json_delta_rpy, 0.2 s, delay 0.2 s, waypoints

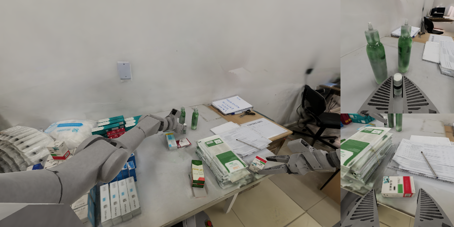R 230 -474 42, 49 46 -74, 68 -74 -1, 113. L 530 -91 61, 66 -54 -52, -63 -77 0, 22. Base. Camera -237 25 613, 86 -2 -51, -1 -100 2

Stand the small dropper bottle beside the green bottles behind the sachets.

{"right": {"position": {"x": 13.3, "y": 7.3, "z": -10.7}, "rotation": {"roll": 0.6, "pitch": -0.6, "yaw": 0.3}, "grip": 0.83}, "left": {"position": {"x": 0.8, "y": -0.8, "z": -0.3}, "rotation": {"roll": 0.3, "pitch": 0.1, "yaw": -0.6}, "grip": 0.35}, "base": {"forward": -0.1, "left": -0.3, "turn_left": 0.0}}
